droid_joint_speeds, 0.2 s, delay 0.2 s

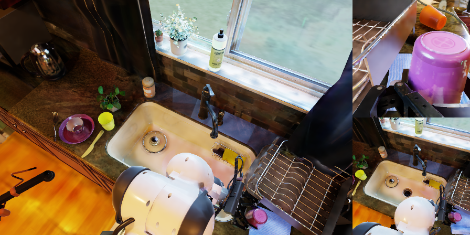R joints 38 15 -37 -151 -88 118 -18, 389 -220 78, 12 -94 -31, -99 -12 0, 71. Camera 78 -28 1074, 46 29 -84, 54 -84 0

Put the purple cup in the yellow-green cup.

[0.05, -0.28, 0.00, -0.04, 0.12, -0.02, -0.22, 0.66]
